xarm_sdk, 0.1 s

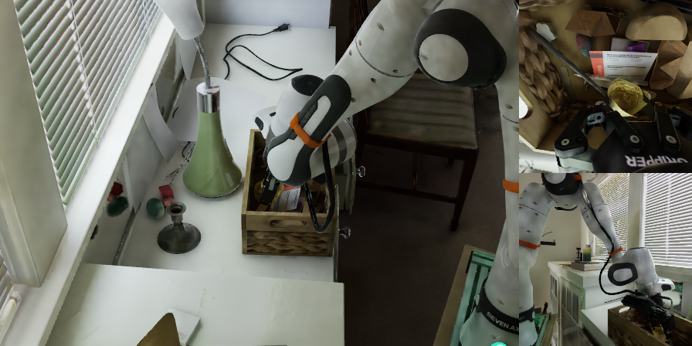R 546 -157 46, 28 -10 -95, -21 96 -17, 56. Camera 113 862 1004, 31 -71 -63, -91 -41 0
arm.set_servo_cartesian([546.3, -157.4, 45.8, -170.0, 14.5, -165.3])
arm.set_gripper_position(544)

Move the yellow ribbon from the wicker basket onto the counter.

arm.set_servo_cartesian([544.3, -152.9, 52.9, -170.3, 14.7, -165.2])
arm.set_gripper_position(529)
